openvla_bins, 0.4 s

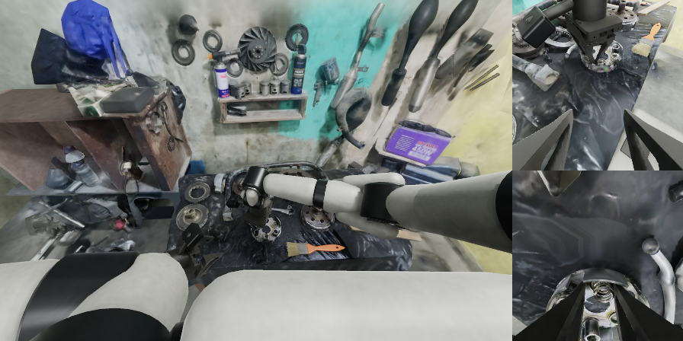R 8 190 687, 0 71 71, 37 -65 66, 31. L -122 225 568, 72 -2 69, 58 57 -58, 56. Base. Camera 634, 0 -71 -70

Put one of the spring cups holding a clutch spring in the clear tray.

129 129 130 129 128 128 85 128 128 128 128 128 128 157 128 128 128
